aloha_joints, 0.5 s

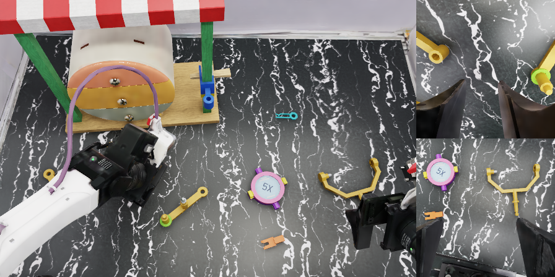R joints -1 31 52 -57 -11 -6, 175 -278 236, 80 17 -57, 21 -98 0, 89. L joints -31 82 53 -39 -6 1, 254 173 75, 38 -10 -92, -49 -87 -11, 38. Camera -7 10 853, 44 1 -90, 3 -100 0
[-0.533, 1.438, 0.933, -0.685, -0.102, 0.021, 0.43, -0.014, 0.542, 0.912, -1.002, -0.197, -0.106, 1.00]

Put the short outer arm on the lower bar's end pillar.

[-0.409, 1.431, 0.815, -0.374, -0.385, -0.421, 0.42, -0.014, 0.542, 0.912, -1.002, -0.197, -0.106, 1.00]
